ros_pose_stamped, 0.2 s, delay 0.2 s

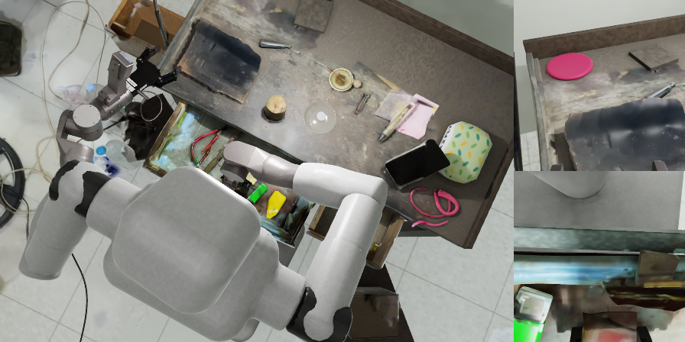R 182 48 -78, -12 0 -99, -3 100 0, 42. L 363 338 163, 92 -25 -29, -27 -96 -2, 70. Camera 67 -79 1259, 14 7 -99, 47 -88 0
right_pose: {position: {x: 0.1819, y: 0.0479, z: -0.0778}, orientation: {x: 0.014, y: -0.998, z: 0.001, w: 0.061}}
right_gripper: {position: 0.0419}
left_pose: {position: {x: 0.3629, y: 0.3381, z: 0.1627}, orientation: {x: 0.794, y: -0.114, z: 0.593, w: 0.074}}
left_gripper: {position: 0.0702}

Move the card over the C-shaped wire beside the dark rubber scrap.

right_pose: {position: {x: 0.1824, y: 0.0474, z: -0.0433}, orientation: {x: 0.014, y: -0.998, z: 0.000, w: 0.061}}
right_gripper: {position: 0.0000}
